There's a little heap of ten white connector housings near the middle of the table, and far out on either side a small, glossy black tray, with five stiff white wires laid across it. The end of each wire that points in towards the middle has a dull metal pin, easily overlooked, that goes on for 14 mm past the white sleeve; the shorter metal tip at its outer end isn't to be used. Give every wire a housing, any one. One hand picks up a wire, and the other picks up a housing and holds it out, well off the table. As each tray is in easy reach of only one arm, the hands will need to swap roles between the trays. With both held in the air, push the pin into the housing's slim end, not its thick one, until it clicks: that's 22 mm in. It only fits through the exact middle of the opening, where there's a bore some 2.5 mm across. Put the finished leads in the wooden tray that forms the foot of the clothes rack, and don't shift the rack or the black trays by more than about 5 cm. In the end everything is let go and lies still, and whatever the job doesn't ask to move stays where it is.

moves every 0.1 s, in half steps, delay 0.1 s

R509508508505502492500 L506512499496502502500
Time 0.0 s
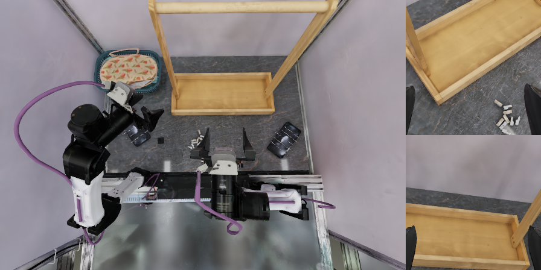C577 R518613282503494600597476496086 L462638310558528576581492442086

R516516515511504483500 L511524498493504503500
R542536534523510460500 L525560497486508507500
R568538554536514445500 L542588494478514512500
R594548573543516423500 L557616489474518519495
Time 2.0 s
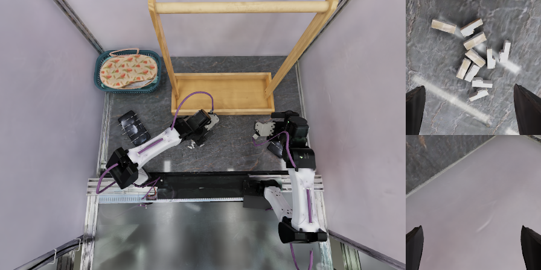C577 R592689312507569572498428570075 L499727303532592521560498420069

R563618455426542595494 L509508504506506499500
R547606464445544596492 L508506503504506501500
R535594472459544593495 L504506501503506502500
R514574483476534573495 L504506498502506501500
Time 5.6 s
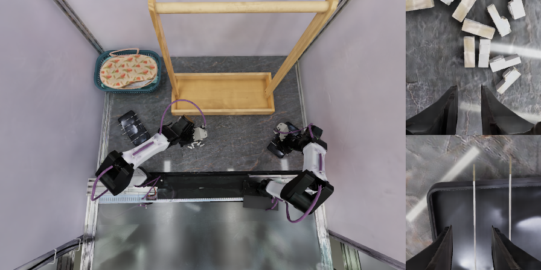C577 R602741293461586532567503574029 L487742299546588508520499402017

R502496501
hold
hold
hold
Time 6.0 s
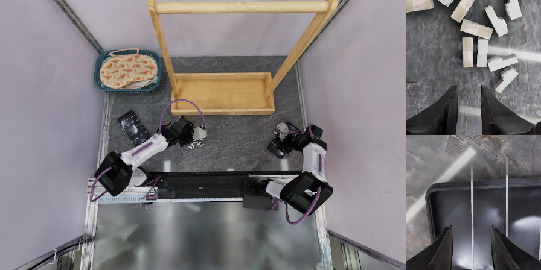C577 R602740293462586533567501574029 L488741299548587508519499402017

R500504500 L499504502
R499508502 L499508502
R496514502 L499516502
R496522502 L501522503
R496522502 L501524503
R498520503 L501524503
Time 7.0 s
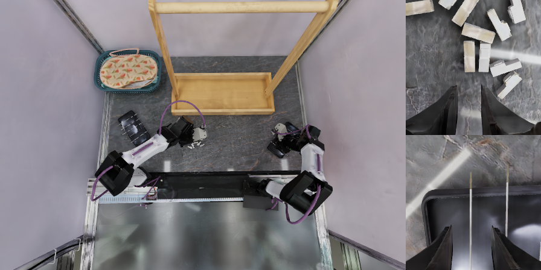C577 R602742294463586535566498575029 L488743299549587509519500402017

R499510497493502503500 L498514499
R499510497493502503500 L497514498
R499508497 L497514498
L498508499
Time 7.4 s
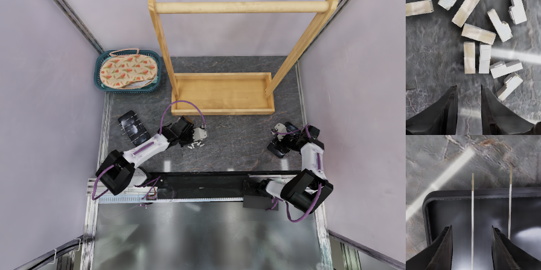C577 R601743294462586533566500575029 L488744299549587509519499402017

hold
hold
hold
hold
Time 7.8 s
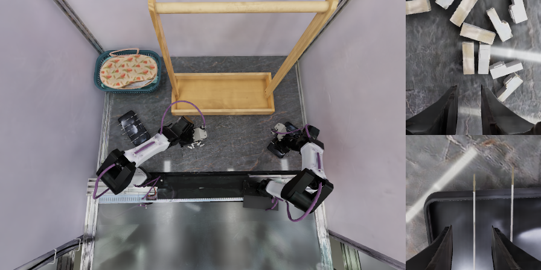C577 R601744294461586533566502575029 L488745299548587508519498402017

R503502502 L500504500
R503504502 L500506500
R503508502 L500510500
R503510502 L500512500
R503512502 L500512500
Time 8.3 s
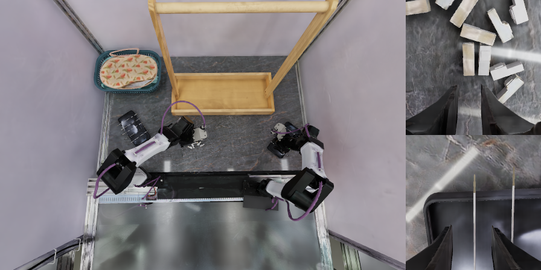C577 R601744294461586532566502575029 L488746299548587508519498402017

R501514498 L499512502
R499516497 L503510502
R499518494 L509508504
R499514494 L514504504
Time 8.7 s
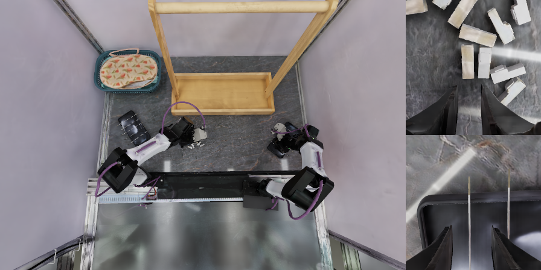C577 R602745294462586533567501575029 L488748299548588508519498402017

R499512494 L518500505
R499508494 L521496509
R499506494 L525494509
R499506494 L528494509
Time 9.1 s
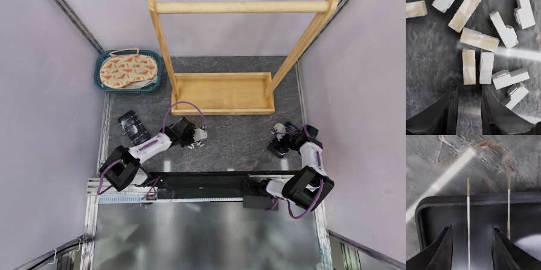C577 R602746294462586533567501575029 L488749299547588507519498402017

R499506494 L526496507
R499506494 L520494506
R499504497 L516496505
L513496506
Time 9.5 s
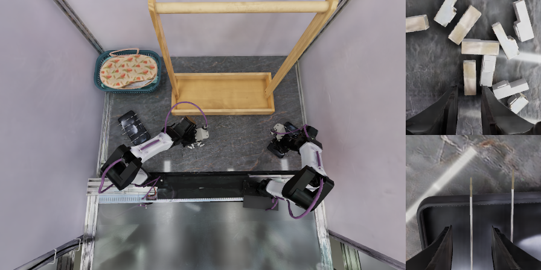C577 R601747294462586533567501575029 L490749300548587508519498402017

L511496505
L511496505
L509496504
L505496503
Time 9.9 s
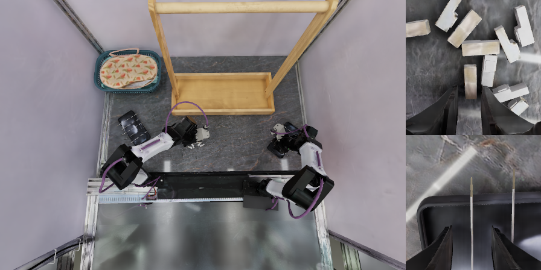C577 R601747294462587532567501575029 L491749300548587508519498402017

L503496502
L503496502
L502496501
L502496501
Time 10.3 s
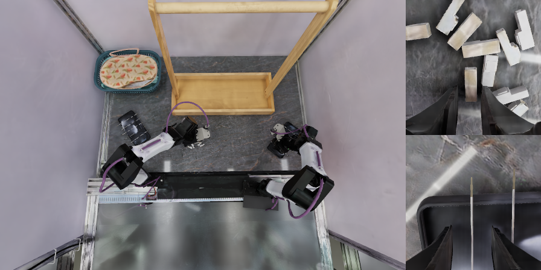C577 R601747294462587532567501575029 L492749300547588508520498402017

L501496503
L502496501
L502496501
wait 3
R500500500500500500471 L498498499500500500483
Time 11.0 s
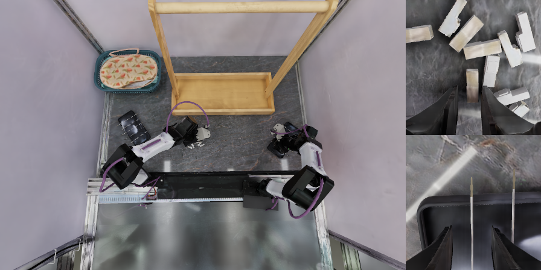C577 R601747294462587532567501575029 L492749300548587509520499402017

R500500500500500500471 L498498499502500501483
R500500500500500500482 L498498499500500500491
L500498500500500500493
L500498500500500500493
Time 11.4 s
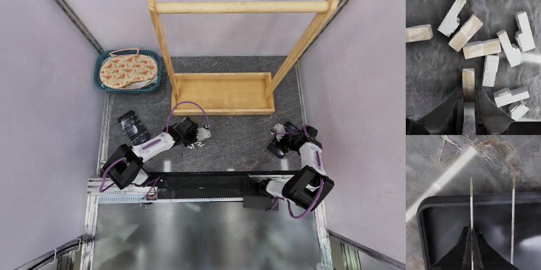C577 R601747294462587532567501575000 L492749300547588509520499402008

L500498500500500500493
R502490501504500498500 L502488501504500498493
R502480504509500494500 L502478504506500494493
R503454509517500489500 L511456509513506487493
R503430514525502483500 L518432512519510481493
R478412512526510486500 L535414516531530475493
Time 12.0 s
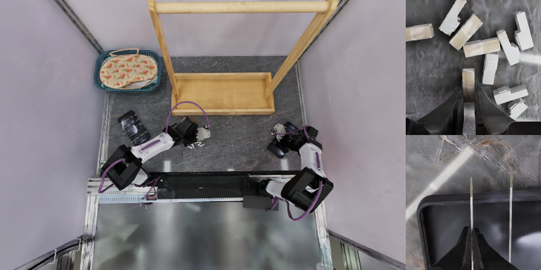C577 R602745295464586535567497575000 L492747301549587510520500402008

R450410503520516494500 L550408515539550473493
R403428485504526512500 L571416512549578472493
R370446468489536528500 L584426507556598472493
R346460455474542540500 L593432503565610470493
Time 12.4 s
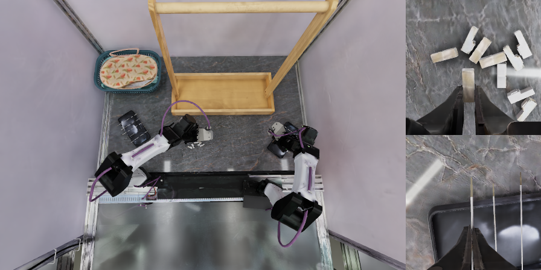C577 R596732297470583548568483572000 L497736303558580514506513401008

R337466449465546546500 L601432506572616466493
R337466449460546548500 L607432505578616460493
R341464451457548548500 L608438506582614458493
R348460459457548544500 L600444496577602459493
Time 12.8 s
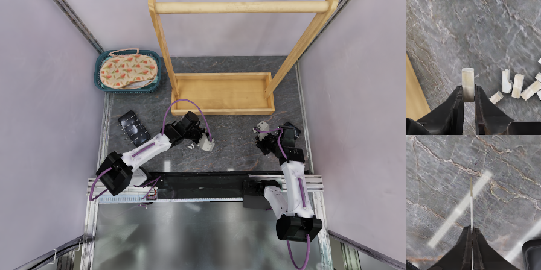C577 R567726290458582540576508564000 L510727305572569502459546421008

R353454469459548540500 L596446488572590459493
R374450492469544533500 L579452477556568465493
R389452514477540528500 L565460470543552471493
R418462535490532520500 L545472475526534479493
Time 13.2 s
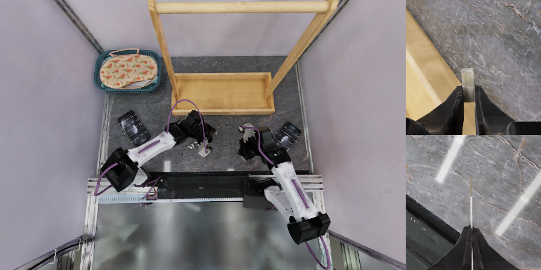C577 R545723281450582526581534549000 L521722303580560491443570458008

R436468544498526513500 L533480479515522484493
R456470545508518510500 L520488487508514488493
R469470544512514508500 L515494491505510492493
R479470539513510506500 L513496492503510492493
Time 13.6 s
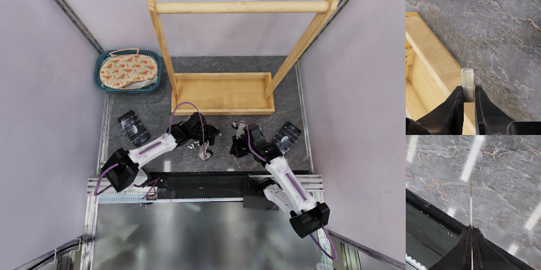C577 R537722283449583524584540537000 L525719301582556489443576469008

R484470535513506506500 L510496492503508492493
R488472530513504506500 L510498492503508492493
R489472528514504504500 L510498492502508494493
R490472527514502504500 L508500491501508496493
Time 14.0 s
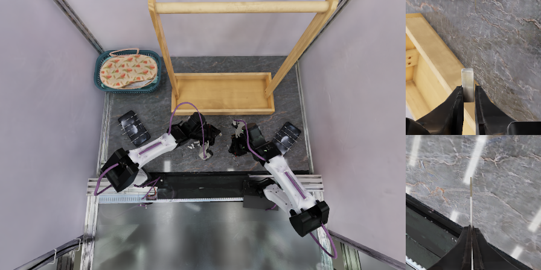C577 R536722284450583525584541535000 L525718301583555489444577470008

R490472527514502504500 L504506491499506497493
R489476524513502506500 L502508494
R492484516509502504500 L498506496
R497494508 L497508498
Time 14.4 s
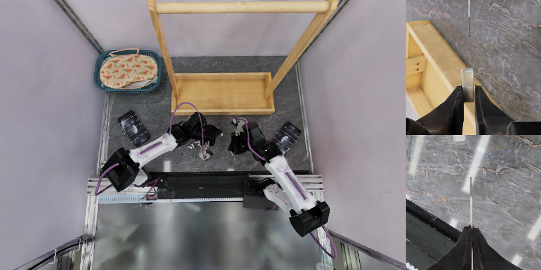C577 R535719287449580530584540536000 L527718301584553487445579473008

R499496502 L494510498
L494510498
L494510498
L496506499
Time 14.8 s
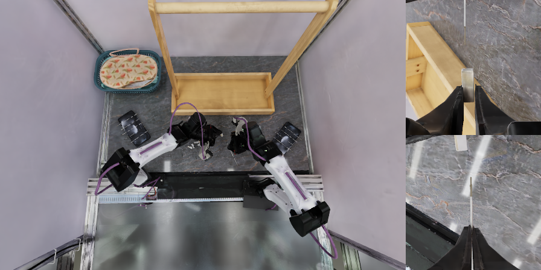C577 R534719288448580531584540536000 L526718300584553486445579473008

L497504501
hold
hold
hold
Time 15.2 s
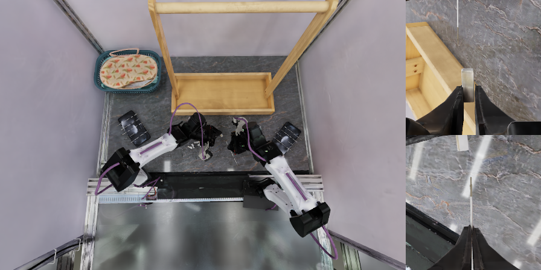C577 R534719288448580532584540537000 L526719300583553486445579472008

hold
R498502496 L507496493501502498493
R496502495500498500500 L516492482503506495493
R496500495 L516492482502506497493
L511494486
L505496496
L504496501
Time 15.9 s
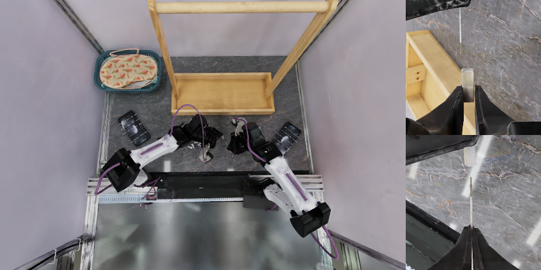C577 R534718287448579531584540537000 L528719298583553484445579474008

L504496501
L504496501
L504496501
L504496501
L503496499
hold
